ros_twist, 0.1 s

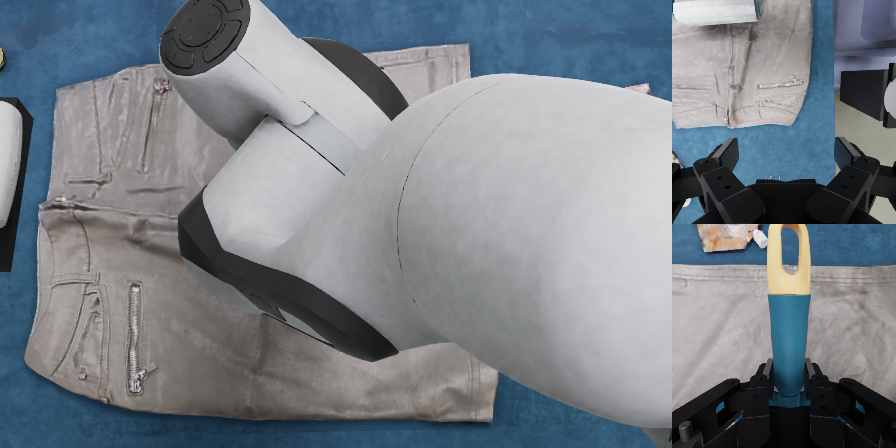R 464 -16 98, 3 -30 -95, -100 -5 -2, 25. L 327 246 315, 0 -1 -100, -100 2 0, 85. Camera 152 0 869, 34 0 -94, -1 -100 0

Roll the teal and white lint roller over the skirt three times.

right_twist: {linear: {x: -0.003, y: -0.006, z: -0.097}, angular: {x: -0.02, y: 0.05, z: -0.04}}
right_gripper: {position: 0.000}
left_twist: {linear: {x: 0.000, y: 0.000, z: 0.000}, angular: {x: 0.00, y: 0.00, z: 0.00}}
left_gripper: {position: 0.085}
